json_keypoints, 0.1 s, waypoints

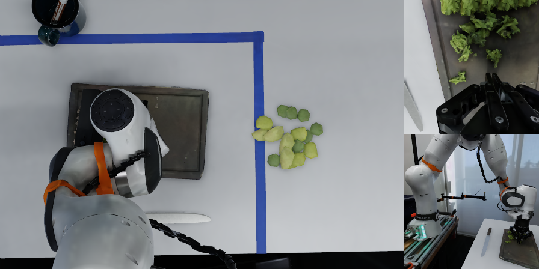R 546 88 44, -2 0 -100, 96 -29 -2, 8. Camera 450 -32 1117, 7 -1 -100, -15 -99 0
{"arm": {"points": [549.1, 88.2, 163.6, 533.2, 91.8, 43.9, 559.7, 83.7, 43.3]}}

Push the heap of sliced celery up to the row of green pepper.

{"arm": {"points": [546.3, 87.8, 147.6, 533.0, 91.9, 27.6, 559.8, 83.6, 27.6]}}
